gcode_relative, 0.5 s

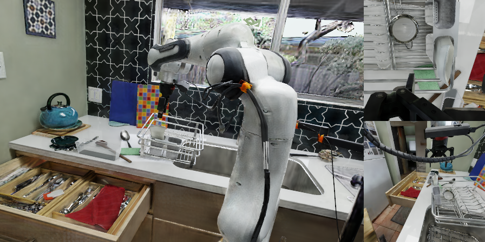R 554 -233 239, 13 0 -99, -54 84 -7, 87. Camera -118 477 500, 59 -76 -28, -77 -63 10

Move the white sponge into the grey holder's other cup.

G91 G1 X-0.2 Y0.0 Z-0.4 A0.1 B0.0 C0.0 S87.6
